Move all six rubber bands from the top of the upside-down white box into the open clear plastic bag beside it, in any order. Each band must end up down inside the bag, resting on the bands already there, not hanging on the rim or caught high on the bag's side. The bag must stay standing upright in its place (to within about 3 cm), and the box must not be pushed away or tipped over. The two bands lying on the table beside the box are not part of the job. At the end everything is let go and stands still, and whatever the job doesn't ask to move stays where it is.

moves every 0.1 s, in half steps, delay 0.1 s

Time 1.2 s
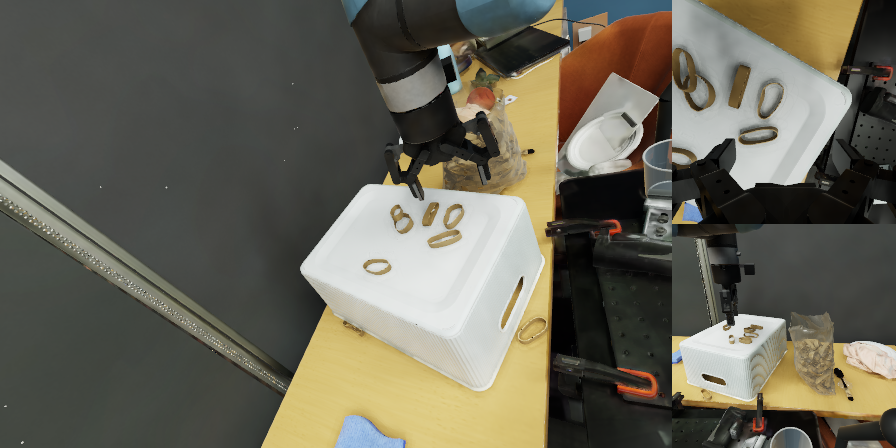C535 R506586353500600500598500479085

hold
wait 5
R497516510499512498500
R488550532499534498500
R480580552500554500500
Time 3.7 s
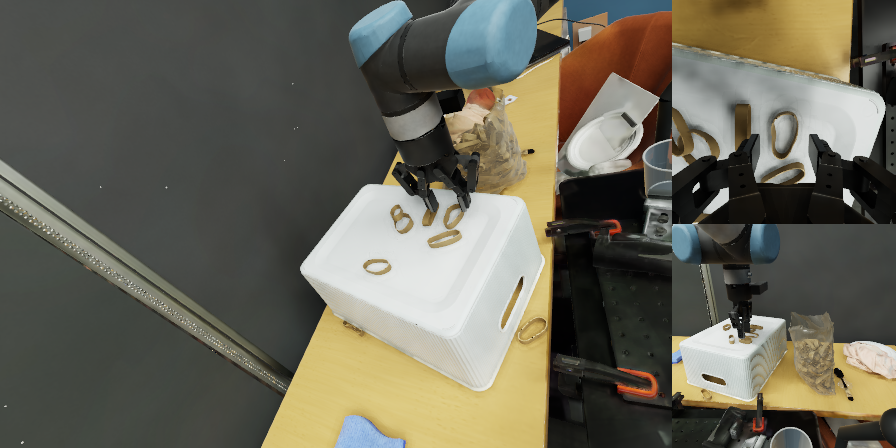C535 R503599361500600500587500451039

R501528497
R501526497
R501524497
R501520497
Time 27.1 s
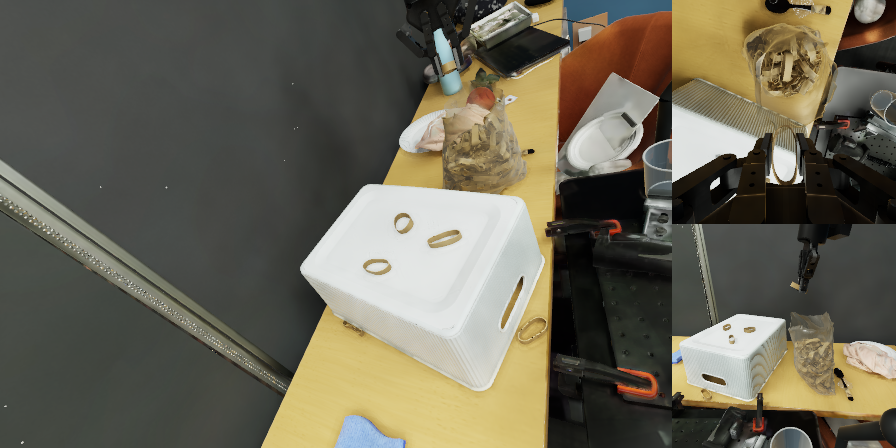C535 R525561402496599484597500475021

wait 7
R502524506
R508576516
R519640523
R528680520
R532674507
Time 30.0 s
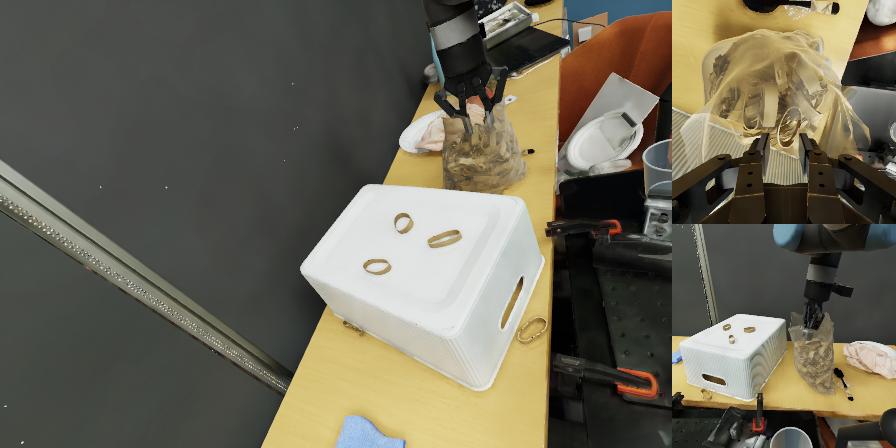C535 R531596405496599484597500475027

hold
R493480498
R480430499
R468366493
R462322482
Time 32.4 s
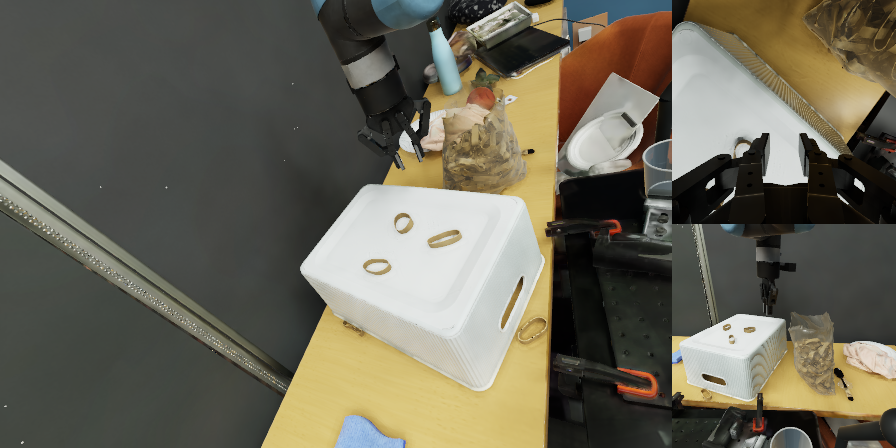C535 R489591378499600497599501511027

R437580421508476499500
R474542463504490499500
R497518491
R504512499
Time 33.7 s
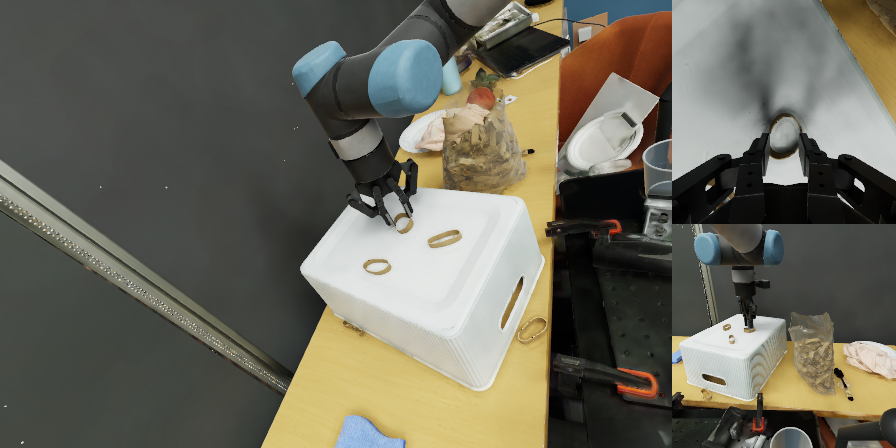C535 R481600368500600500597500522028

R503510501500490500518
R503512501500496500505
R501512502
R500512500
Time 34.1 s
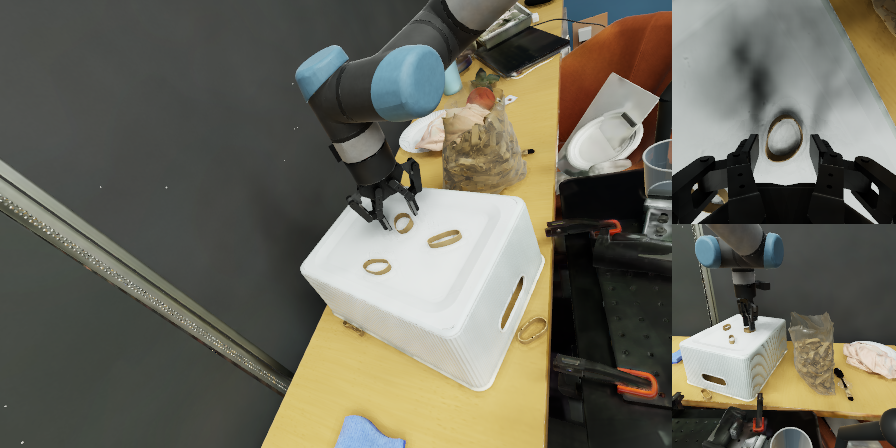C535 R481602368500600500596500527046

R500510500
R501510502
R501508502
R500508500
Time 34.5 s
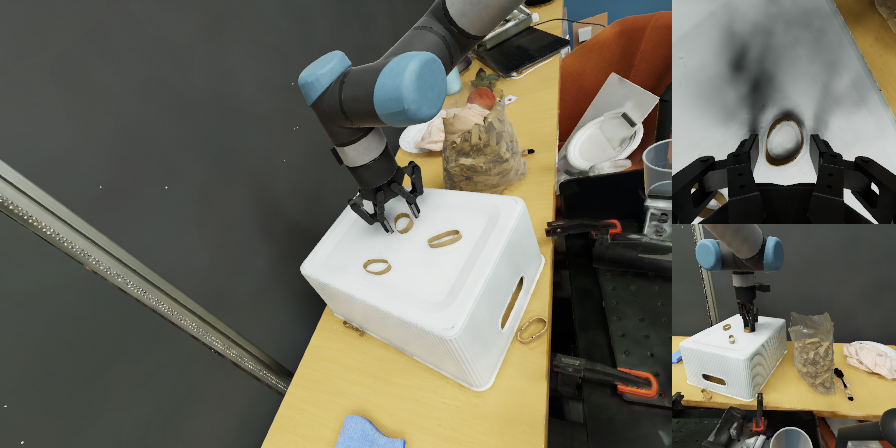C535 R481604368500600500596500527046

hold
R500502500
R500500500500500500494
R500500500500500500494
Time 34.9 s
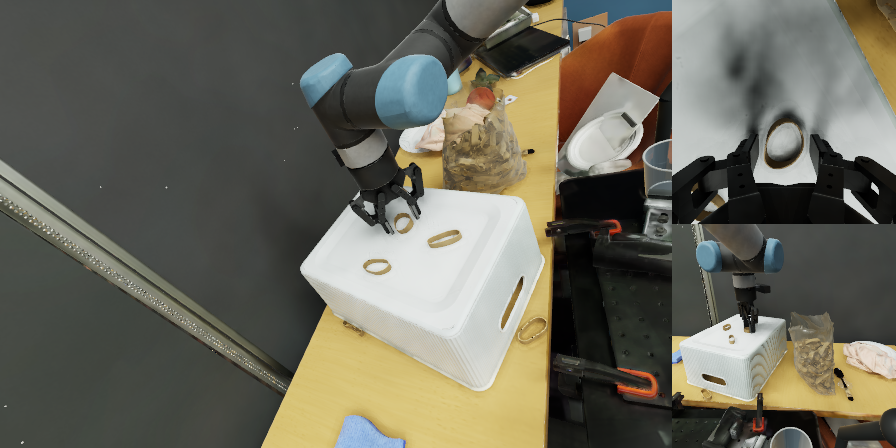C535 R481605368500600500596500527045

R500498500500500500482
R500498500500500500488
R500498500500500500489
hold
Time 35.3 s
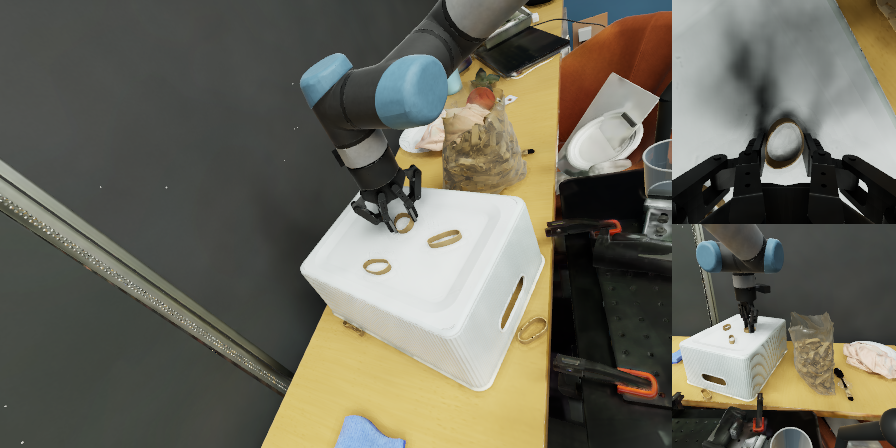C535 R481605368500600500596500527032

R500486500
R500476500
R500478500
R498488501
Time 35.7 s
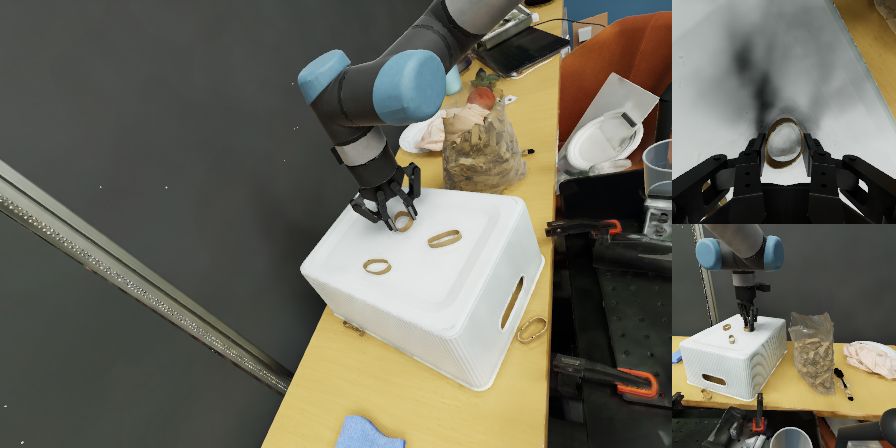C535 R481603368500600500596500527032

R499492503
R499492503
R498494501
R498494501
R498494501
R500496500
R500496500
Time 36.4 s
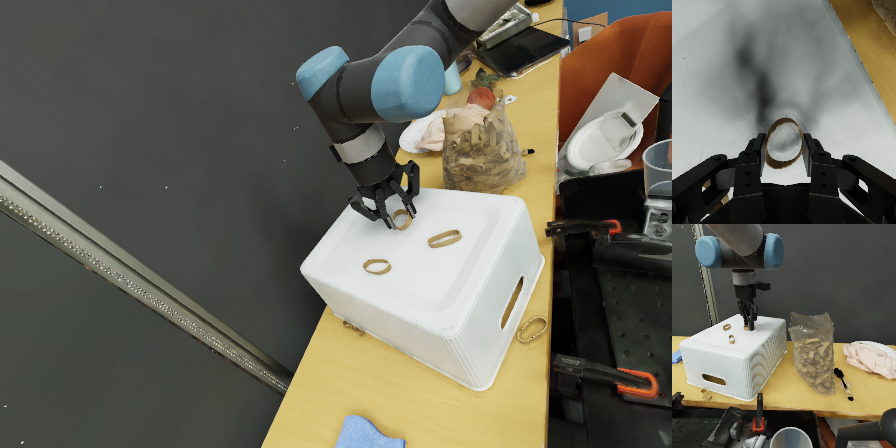C535 R481602368500600500596500527032

hold
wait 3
R543450548506506498490
R649338642520518491490
R641348632519518493490
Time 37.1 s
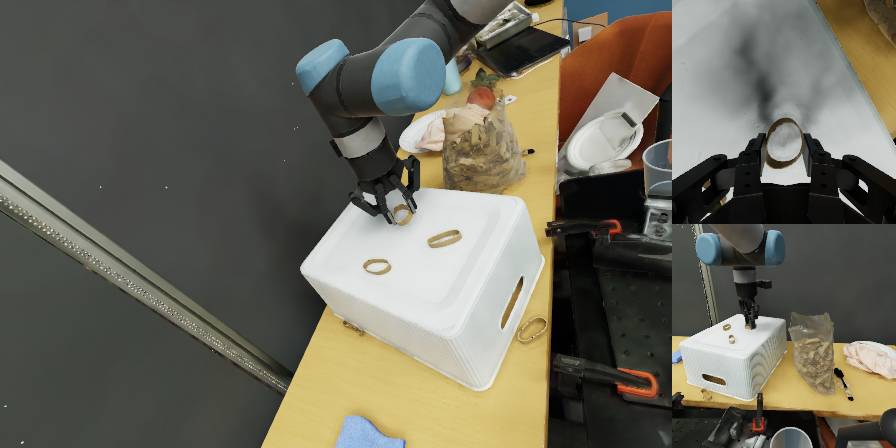C535 R489593377502600504597497523032

R705300643526524489490
R679340595519520489490
R652362579517516489490
R545462520505504496490
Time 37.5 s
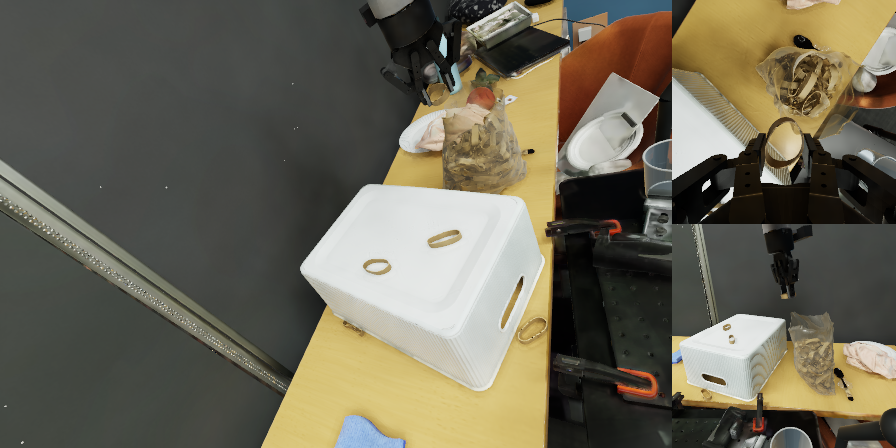C535 R522561397510598517599488509032

hold
hold
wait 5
R507522512
R520574537
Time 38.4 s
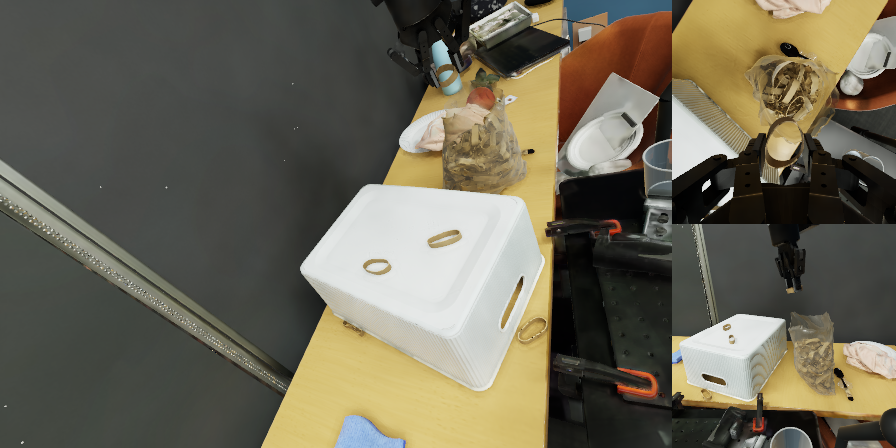C535 R522562398510598517599488510032

R540634564
R556672573
R562666560
R550622537
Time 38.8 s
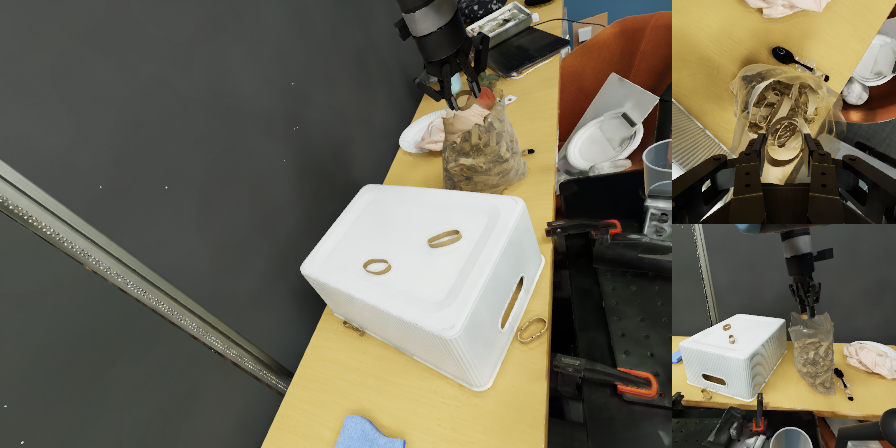C535 R531588409510598517599488510032

R525560516
R506516504
hold
hold
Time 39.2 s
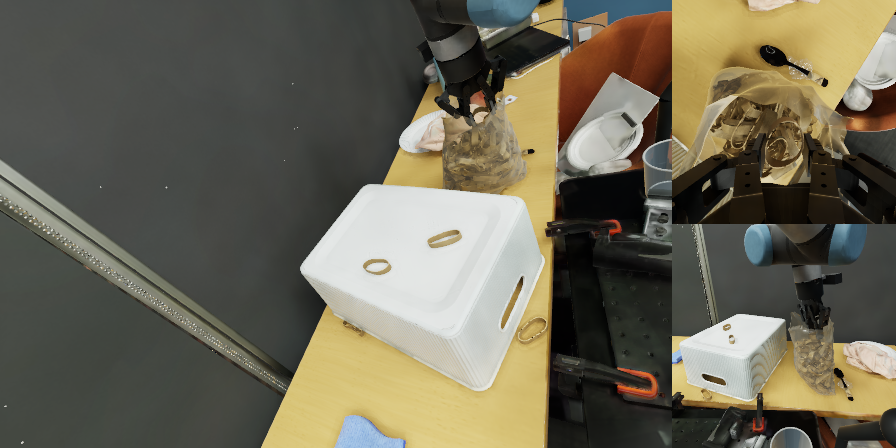C535 R534595411510598517599488510032

hold
R500500500500500500514
R500500500500500500506
R500500500500500500506
hold
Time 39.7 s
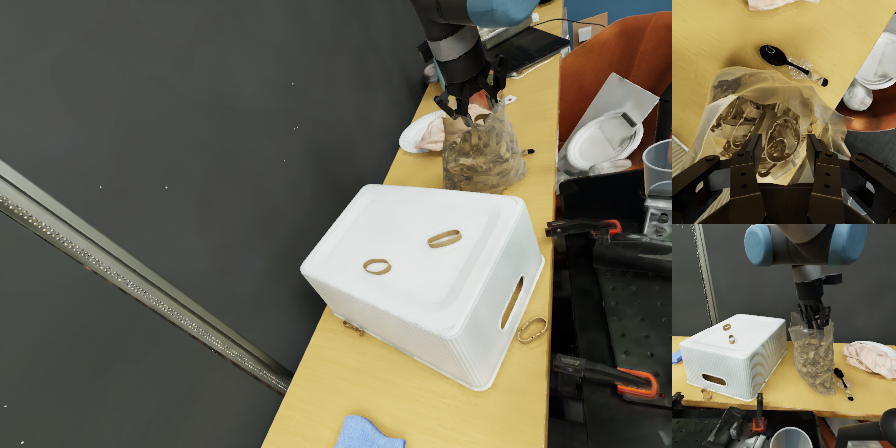C535 R534595411510598517599488510038

hold
hold
hold
hold
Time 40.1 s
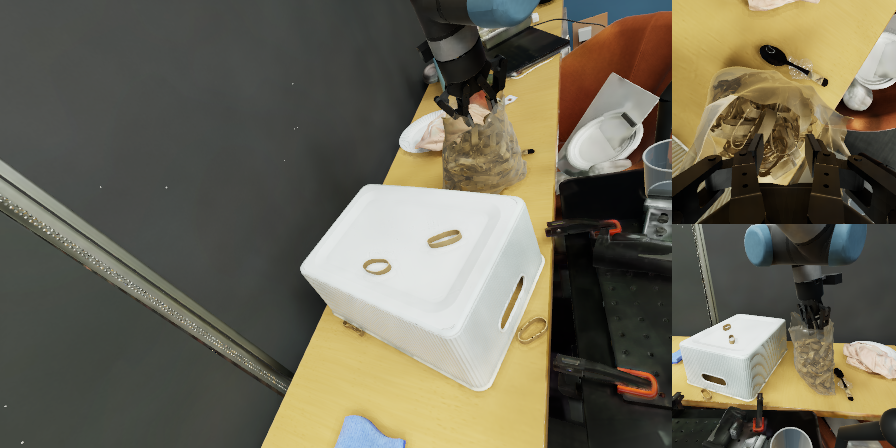C535 R534595411510598517599488510038

R488466491
R469390467
R455320440
R460324436
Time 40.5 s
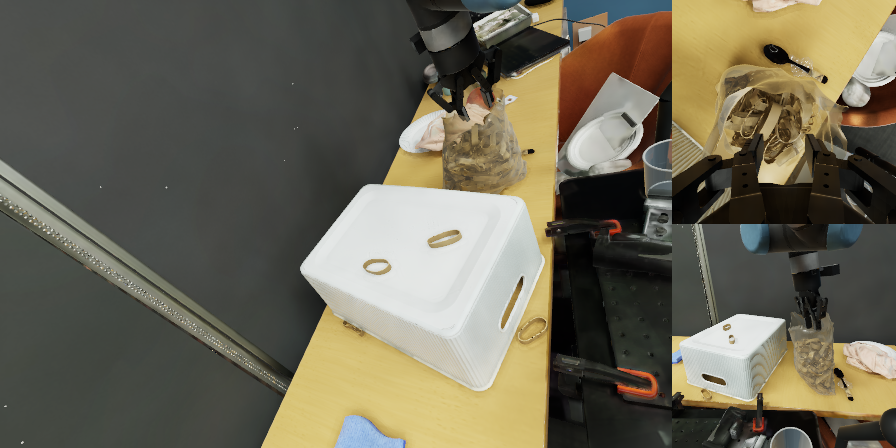C535 R530580406510598516599488509038

R480400463
R493466488
R500494500
R499494498
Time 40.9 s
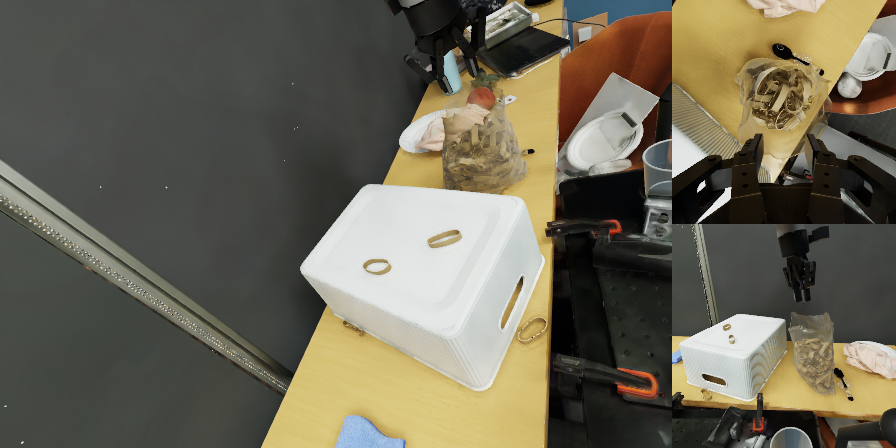C535 R527568402510598517599488509038

R500494500
R500494500
R500496500
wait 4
R482506492498492501500
R439524471494472500500
R379554437489446500500
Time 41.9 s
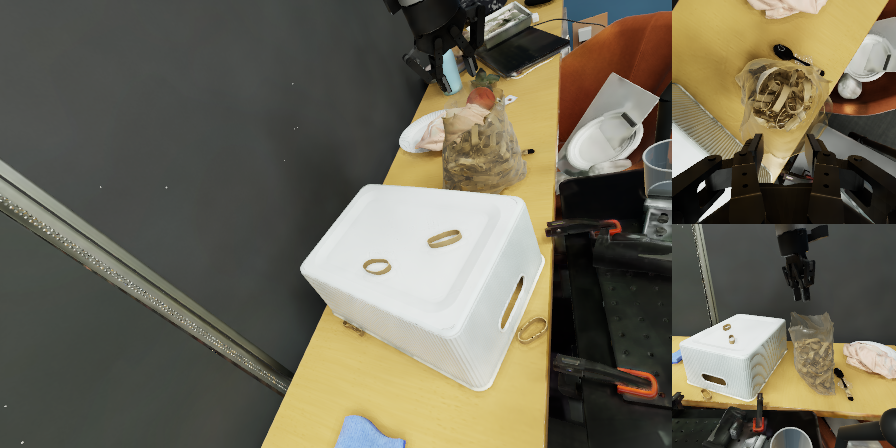C535 R524568400509598517598488515038

R327582399484420497500
R296602361480402499500
R290610332478394499500
R307612313478396499500
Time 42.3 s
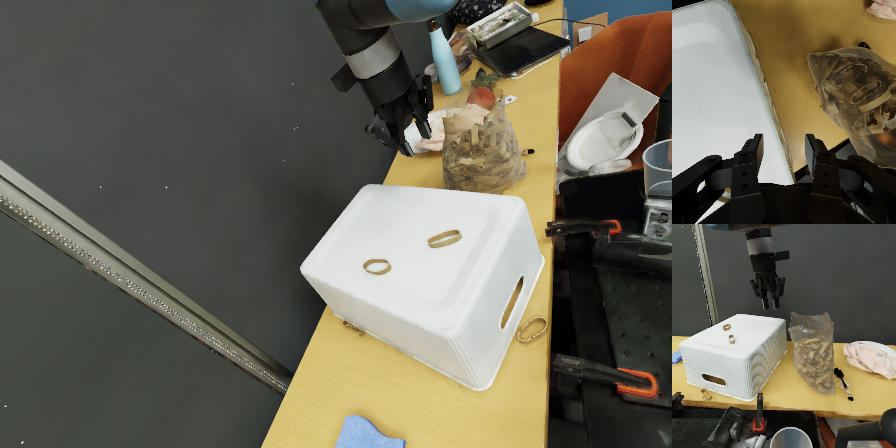C535 R487586374502600508569493572038

R337604314483406500500
R378588340485422499500
R425560393489450500500
R467530450496478499500
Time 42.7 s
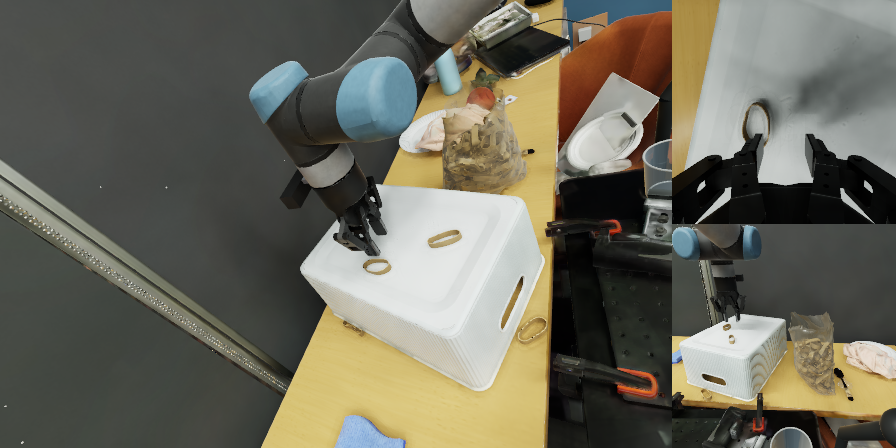C535 R467599349500600501533499594038

R491512486
R499508498
R500506500
R500506500
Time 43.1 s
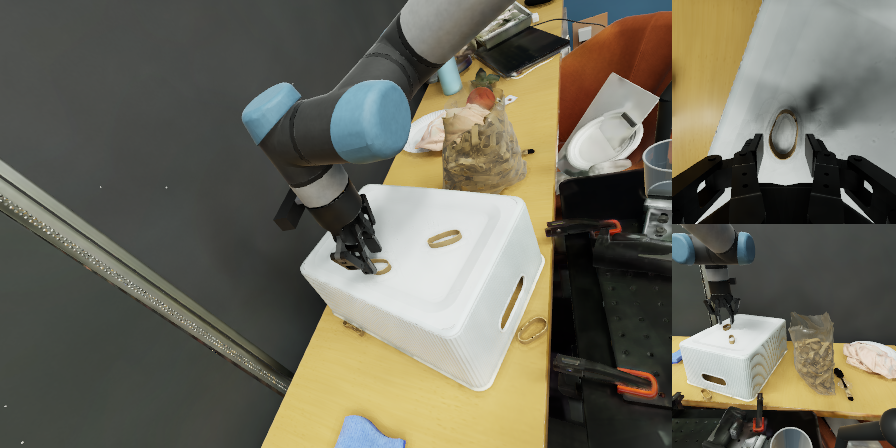C535 R466600347500600501531499595038

R500506500
R500504500
hold
hold
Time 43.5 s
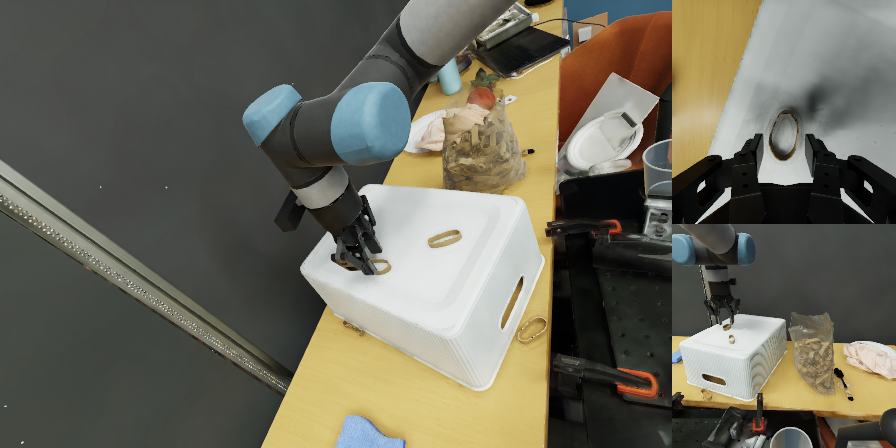C535 R466600347500600500531500595038

hold
R500504500500516500500
R499506503500530500500
R499512503500528500500
R501514502500512500500
R500514500
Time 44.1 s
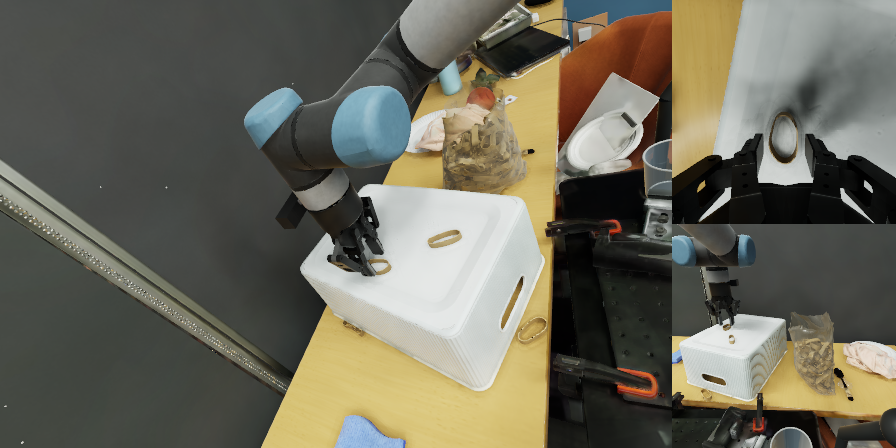C535 R465602347500600500544500590038

R500512500
R500512500
R502510499
R502510499
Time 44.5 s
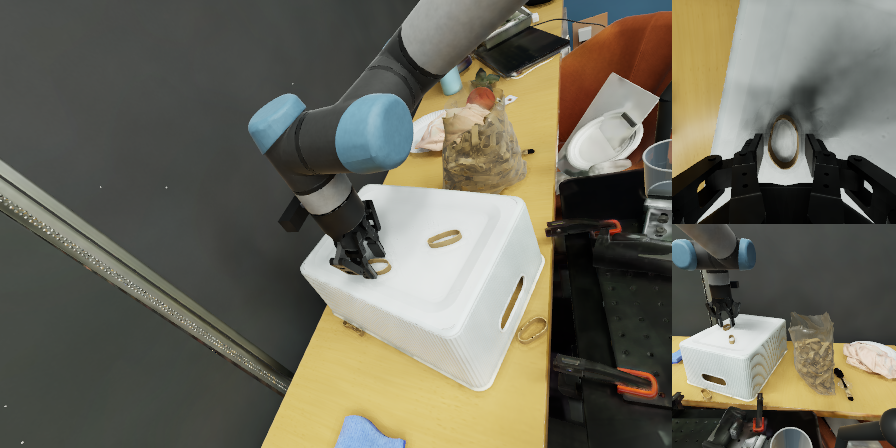C535 R465604347500600501544500590038

R502508499
R502506499
hold
hold
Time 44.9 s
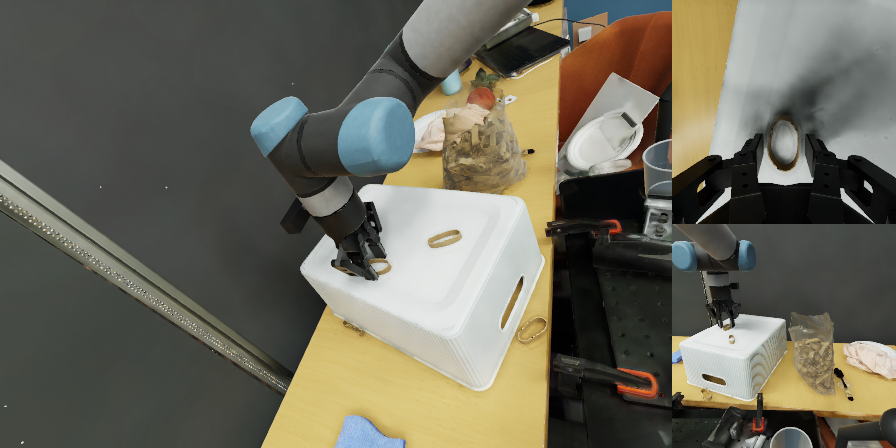C535 R465604347500600500544500590038

hold
R500500500500500500484
R500500500500500500484
R500498500500500500485
hold
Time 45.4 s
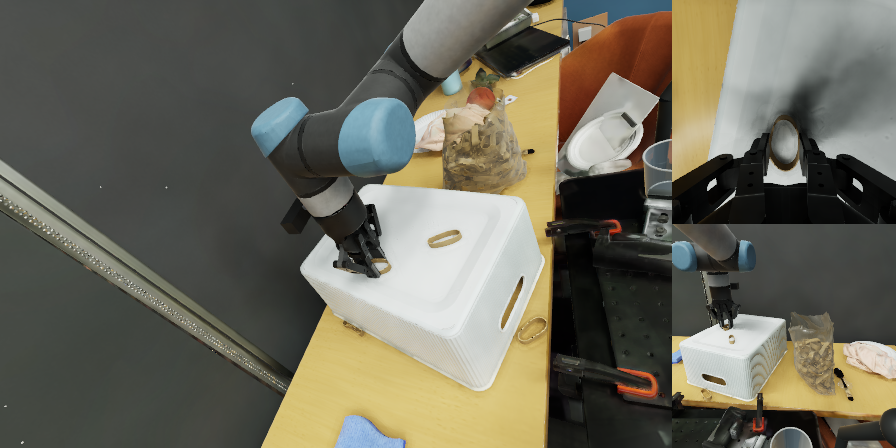C535 R465604347500600500544500590025

R500488500
R500478500
R500480500
R501486502
R499492503
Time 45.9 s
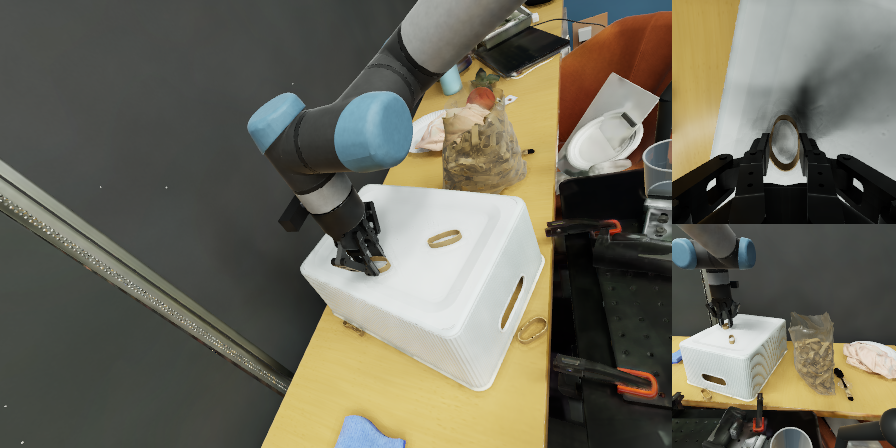C535 R466603347501600500544500590025

R499492503
R498490501
R498492501
R498494501
R500496500
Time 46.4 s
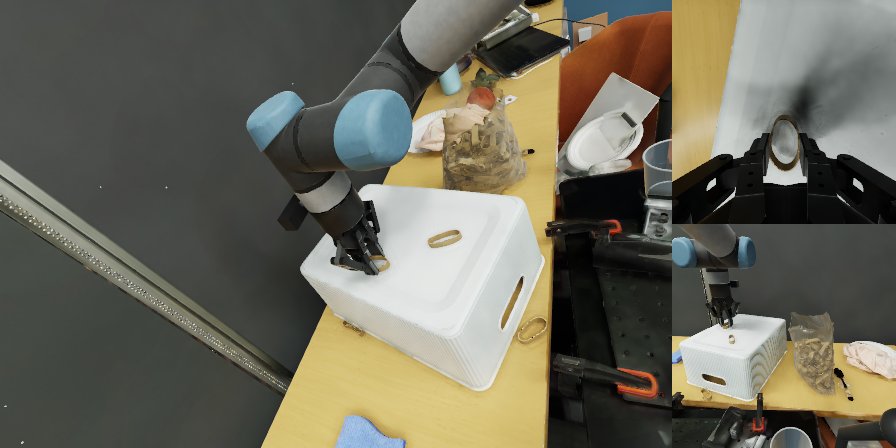C535 R466602347500600500544500590025

R500496500
hold
hold
hold
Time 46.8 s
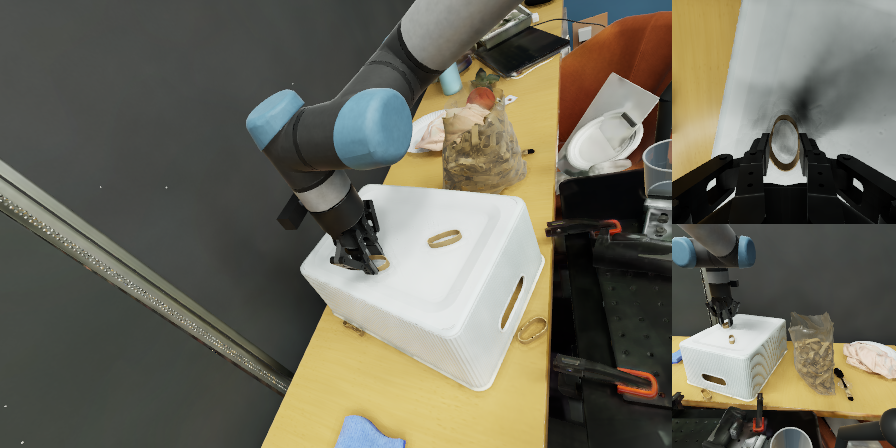C535 R466602347500600500544500590025

R511490517498506501490
R542464563499520504490
R589430621502542510490
R641400666503560514490
R681386683502574516490
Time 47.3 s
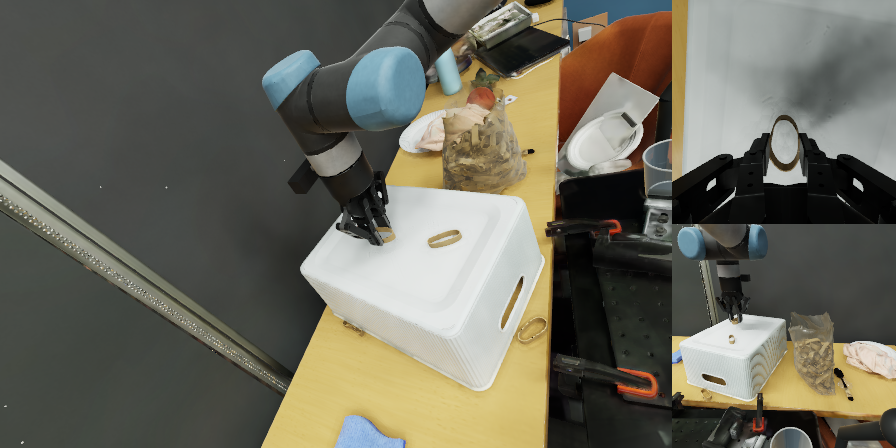C535 R478592365495600502561502579025

R711382677502580518490
R719390652504580518490
R706404617505572515490
R669426579505558513490
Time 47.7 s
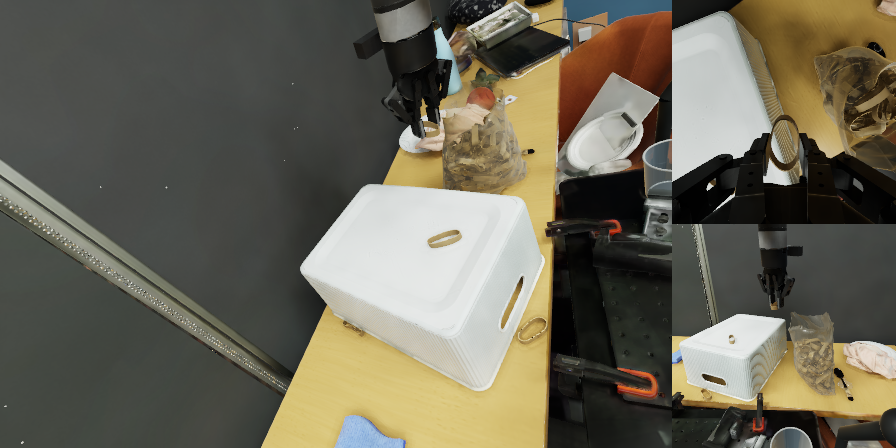C535 R516571394487599509591509541025

R612454545503536509490
R553482517499516504490
R514500503
R501504497
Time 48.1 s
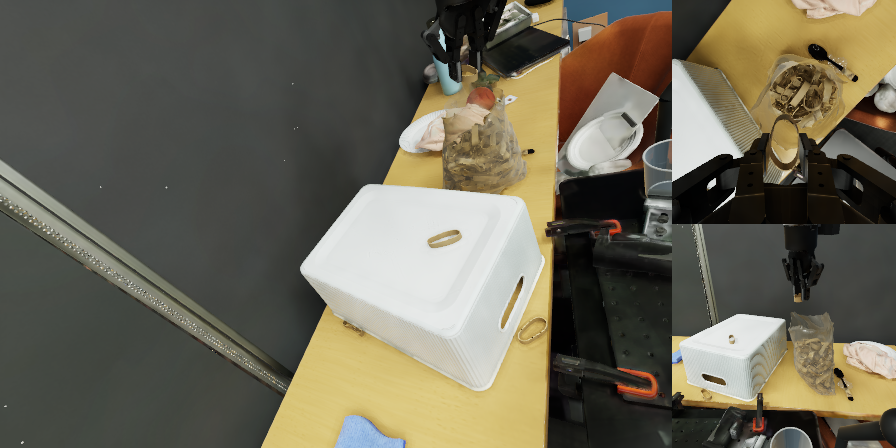C535 R530565399484598512596512527025

R500504500
R500506500
R500504500
R500504500
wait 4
R496534518
R488608555500502500490
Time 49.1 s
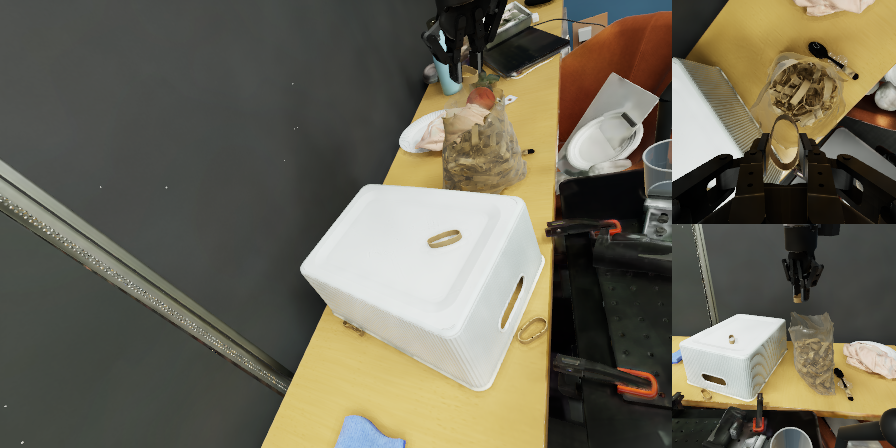C535 R530566400484598512596512526025

R484678580
R489670570
R495596534
R499526509
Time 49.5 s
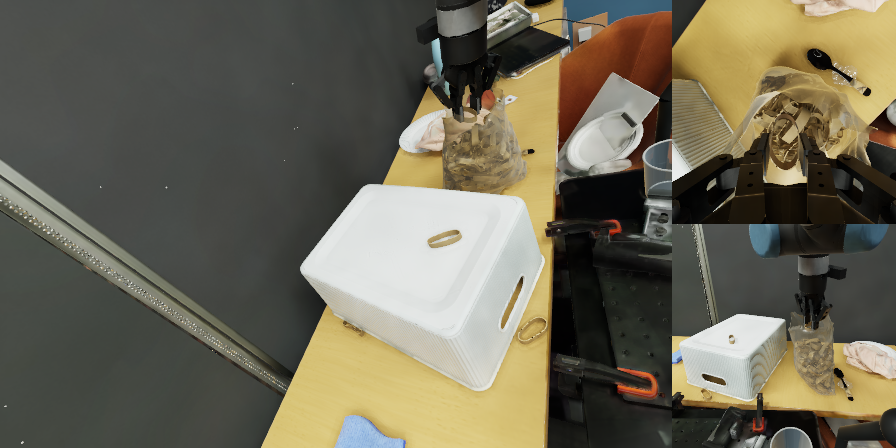C535 R528592411484598512596512526025

hold
hold
hold
R500500500500502500514
R500498500500502500506
